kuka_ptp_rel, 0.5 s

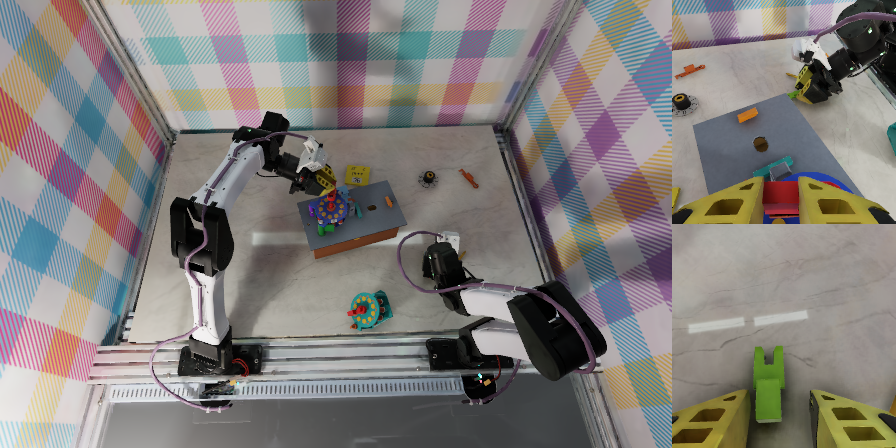R joints 23 72 8 17 23 22, 264 -267 13, 74 -12 -67, -15 -99 1, 30. L joints -18 118 108 -64 65 73, 367 26 227, -18 -90 -41, -98 20 0, 16. Camera -162 21 959, 49 -1 -87, -2 -100 -1

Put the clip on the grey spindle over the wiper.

R: PTP_REL {A1 -0.16, A2 0.41, A3 0.08, A4 0.31, A5 -0.23, A6 -0.10}
R: GRIP(29.7)
L: GRIP(0.0)
